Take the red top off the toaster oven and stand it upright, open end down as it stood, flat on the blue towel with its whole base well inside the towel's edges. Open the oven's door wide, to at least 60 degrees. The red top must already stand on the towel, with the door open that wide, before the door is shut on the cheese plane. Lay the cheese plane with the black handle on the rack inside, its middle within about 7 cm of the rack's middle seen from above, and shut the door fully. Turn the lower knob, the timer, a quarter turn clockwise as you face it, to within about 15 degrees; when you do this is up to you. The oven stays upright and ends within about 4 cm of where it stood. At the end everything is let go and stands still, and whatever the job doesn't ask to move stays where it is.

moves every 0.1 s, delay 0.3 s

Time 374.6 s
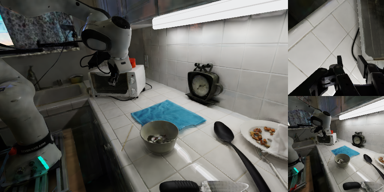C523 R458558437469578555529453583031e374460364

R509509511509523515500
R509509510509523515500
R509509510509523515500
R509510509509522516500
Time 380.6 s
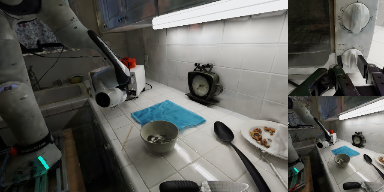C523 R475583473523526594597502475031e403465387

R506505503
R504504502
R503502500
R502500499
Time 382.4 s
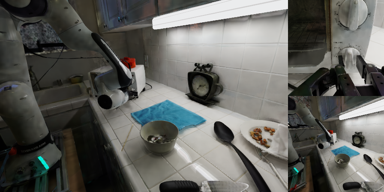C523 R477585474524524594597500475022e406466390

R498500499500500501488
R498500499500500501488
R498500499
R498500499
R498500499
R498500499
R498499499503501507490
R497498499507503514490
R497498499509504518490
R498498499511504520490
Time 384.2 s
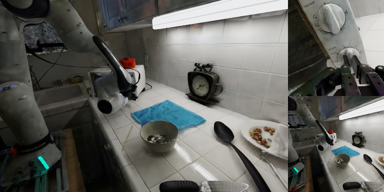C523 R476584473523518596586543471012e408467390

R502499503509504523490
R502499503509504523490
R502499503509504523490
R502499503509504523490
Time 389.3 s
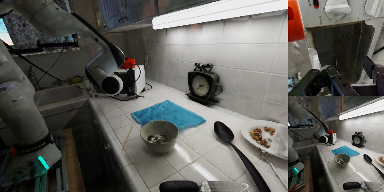C523 R455564466483529594493595470049e388460374

R467476520494490506500
R475483518495493505500
R481488517497495504500
R485492515497496503500
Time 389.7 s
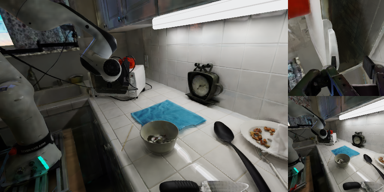C523 R442555471468534588491592462049e379460369

R490493511498498502500
R494494511
R496495511
R497496512
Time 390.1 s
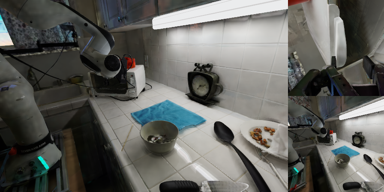C523 R436554476462535586490591459049e378460370

R498497513
R498498513
R499499513
R500498511
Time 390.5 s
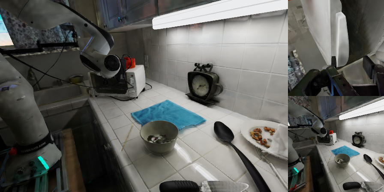C523 R434554478460534585490591459049e378460370

R501497509
R503495507
R503495505
R503494505
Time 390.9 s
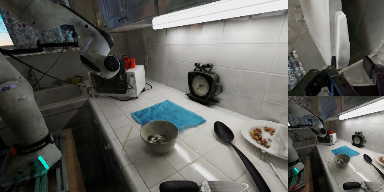C523 R432555480460534585489590458049e379460371

R503495505
R502495504
R501496503
R500497501
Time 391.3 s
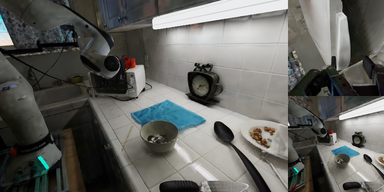C523 R433555480461535585490590458049e379460371

R499498499
R499499499
R499499498
R499499498
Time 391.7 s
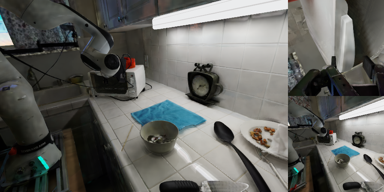C523 R433554482461535585489590458049e379460371

R499499498
R499499498
R499500498
R499500498
R499501498
R499501498
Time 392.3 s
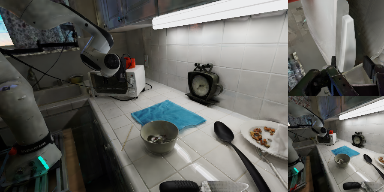C523 R433553482461535585489590458049e378460371

R499501499
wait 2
R500500499500499500460
R500500500500499500460
R500500500500499500460
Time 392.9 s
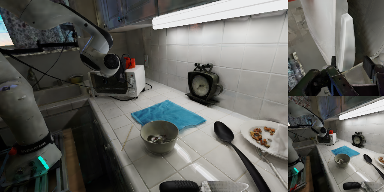C523 R433554481461535585489590458049e378460371

R500500500500499500465
R500501499499499500475
R500503499499499500478
R500503499499499500478
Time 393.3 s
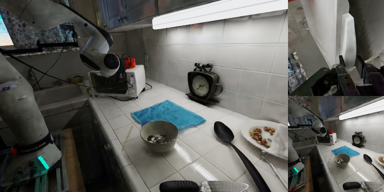C523 R433553482461535585489590458023e378460371

R500503499499499500478
R500503499
R500503499
R500503499
R500503499
R499504496501500500490
R498505493
R496507486505500499490
R494508479508500498490
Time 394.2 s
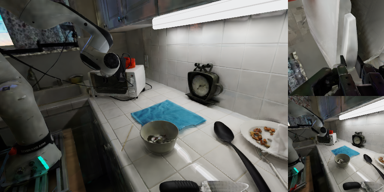C523 R433553482461536585490590458021e378460371

R493511472511500498490
R492513469512501497490
R491515467513502497490
R492516467513503497490
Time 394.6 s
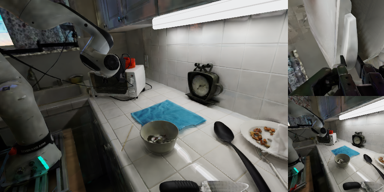C523 R433553479460533586491592461021e378460370

R492518468513503498490
R493519470513503498490
R494520472513503498490
R494521474513503498490
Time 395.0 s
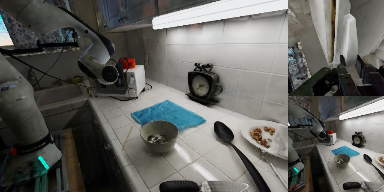C523 R430556471460524588495596471022e379460369

R495522475511503498490
R495524475509502498490
R496526476506502499490
R496527476503502499490
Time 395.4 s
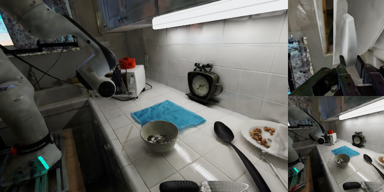C523 R428561464461514591497599483023e384460370

R497528479
R498528481
R499526485
R500525487
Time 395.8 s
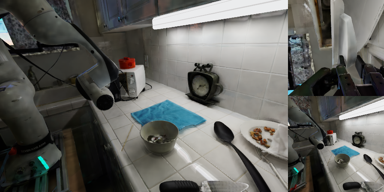C523 R426566457461509592497599489024e390461373

R501523490
R502521492
R503517495
R504512498
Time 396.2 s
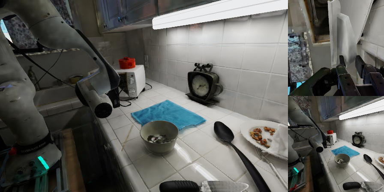C523 R425572452461509592497599489024e395461375

R506506503502503498540e509503505
R500500500500500500540
R500500500500500500540
R502498500500500499540
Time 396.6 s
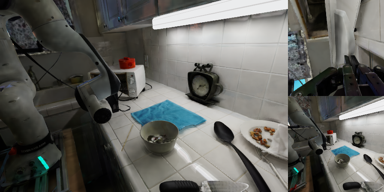C523 R423577448459510591495599487007e399462376

R505496502501502499533
R507496503501502499523
R507495504501503499513
R507495504501503499500
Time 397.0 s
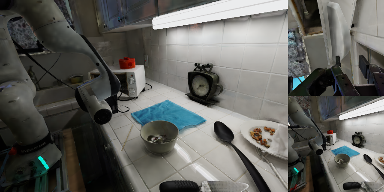C523 R421578447456511589495599485041e400463376

R508495504502503499500
R507495504502503499500
R507495504502503499500
R505496504
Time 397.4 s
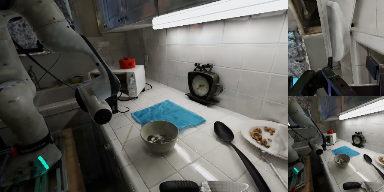C523 R421578447456511589494599485060e400463376

R503496503
R501497502
R500498501
hold
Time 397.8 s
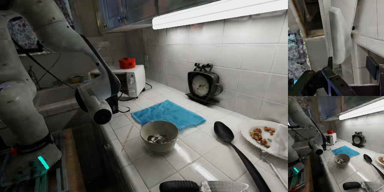C523 R423577448458511590494599486060e400463376

hold
hold
hold
R503492503501502498500
R508484506502504497500
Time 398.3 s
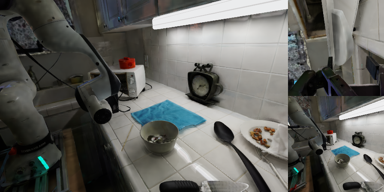C523 R423577448459510591495599486060e399462376

R508486512500504497500
R506491516499503498500
R503498520495501500500
R502506522492500502500
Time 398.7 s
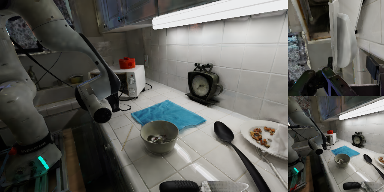C523 R425575449461509592496599488060e398462376

R501511517489500503500
R501513512488500504500
R500517502486500504500
R500520495485500504500
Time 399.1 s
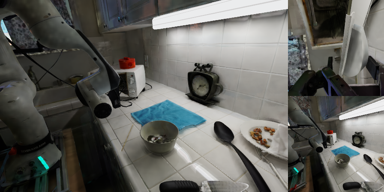C523 R427573454463511592498599488060e395461375

R498524489484500504500
R495526484483499504500
R492527482484499504500
R492528482485499504500
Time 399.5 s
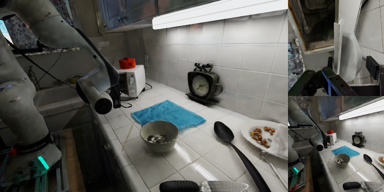C523 R427577455463519591495597478060e393461375

R492525484488499503500
R493523486490499503500
R499517480492499502500
R504513473494499502500
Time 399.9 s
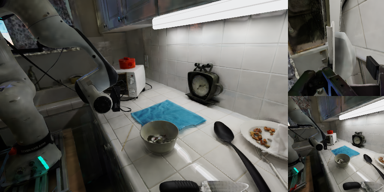C523 R426583451462528588492594466060e393461375

R509508467495500502500
R512503463496501502500
R510501472497500502500
R506479482498500503500
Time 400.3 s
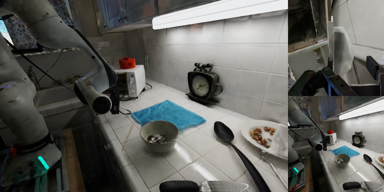C523 R426586447461533586492592462060e393461374

R503458490499499503500
R501460494
R501469495
R498483495
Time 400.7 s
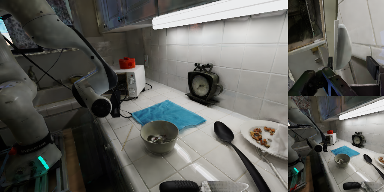C523 R428586440462534586491591460060e391461372

R495494494
R494500494498500502500
R495501494498500503500
R497500495
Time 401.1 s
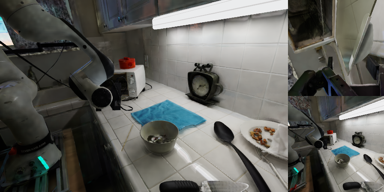C523 R430577440462534586492591460060e382460368

R499499497
hold
hold
hold
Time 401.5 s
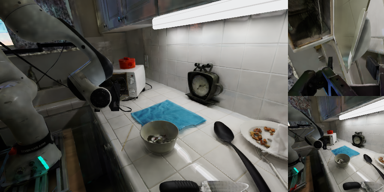C523 R429577439461534586490591459060e381460367

hold
hold
hold
hold
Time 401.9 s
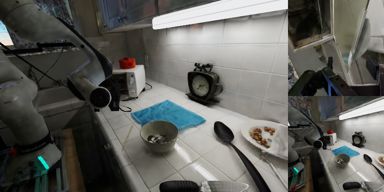C523 R429577438461534586490591459060e381460367

R500489501502497492512
R500478501505494485512
R500467501507492479509
R500461501508491475500
R502459503508490474500
R504460505509490473500
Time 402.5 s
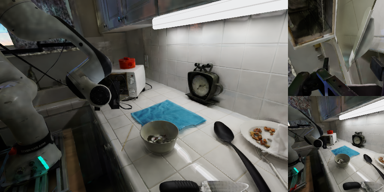C523 R429574438461535585496592461072e377460365

R510464511509490473500
R516467517508490473500
R524472524507489474500
R531476530507490475500
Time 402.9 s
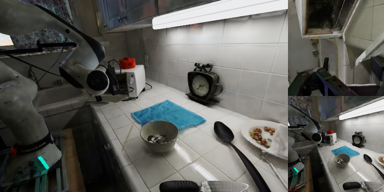C523 R430562439462537585521593469071e365462360

R529485528505492481500
R534489530505493481500
R538491533505493481500
R536494531504494483500
